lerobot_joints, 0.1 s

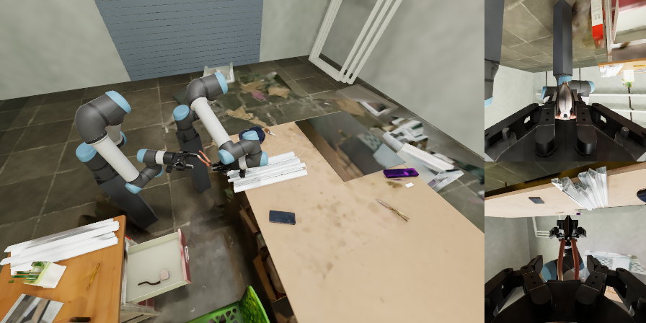R joints -157 -52 127 -252 -67 179, 459 141 537, 70 71 -5, -71 70 0, 71. L joints -183 -49 71 -52 -135 -22, 536 231 488, -65 -68 -34, 72 -69 0, 21. Camera 1158 -75 1336, -50 41 -76, 63 78 0
{"right_j1.pos": -157.3, "right_j2.pos": -52.4, "right_j3.pos": 127.3, "right_j4.pos": -252.0, "right_j5.pos": -67.2, "right_j6.pos": 178.8, "right_grip.pos": 83, "left_j1.pos": -183.1, "left_j2.pos": -48.9, "left_j3.pos": 71.2, "left_j4.pos": -51.6, "left_j5.pos": -135.3, "left_j6.pos": -21.6, "left_grip.pos": 25}

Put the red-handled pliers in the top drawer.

{"right_j1.pos": -157.1, "right_j2.pos": -52.4, "right_j3.pos": 127.2, "right_j4.pos": -252.5, "right_j5.pos": -67.1, "right_j6.pos": 179.3, "right_grip.pos": 83, "left_j1.pos": -183.3, "left_j2.pos": -48.9, "left_j3.pos": 71.4, "left_j4.pos": -51.9, "left_j5.pos": -135.5, "left_j6.pos": -21.9, "left_grip.pos": 0}
